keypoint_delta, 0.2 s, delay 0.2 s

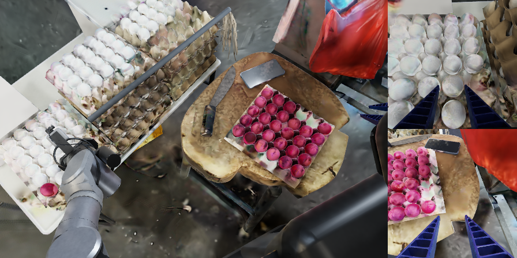R 545 724 381, -47 71 53, 75 0 66, 44. L -395 816 290, -57 66 50, 66 0 75, 45. Camera 984, 0 91 40, 100 0 0

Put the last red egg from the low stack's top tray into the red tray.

R500500500503500503497500497 L480469456504500503502500505
